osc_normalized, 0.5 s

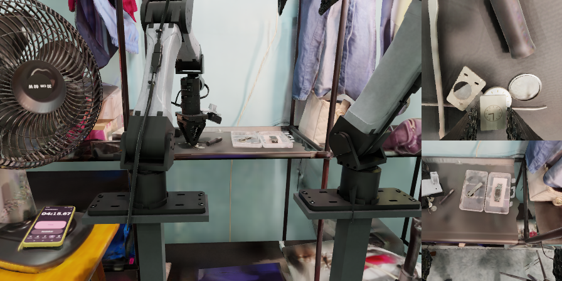R 222 -134 374, 69 2 -72, 2 -100 0, 94. L 399 123 20, 1 -1 -100, -88 -47 -1, 25. Camera -471 102 251, 97 -4 -25, -4 -100 0

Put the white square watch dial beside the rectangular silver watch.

[0.000, 0.000, 0.000, 0.000, 0.000, 0.000, -1.00, 0.000, -0.003, -0.001, 0.000, 0.000, 0.000, 0.46]
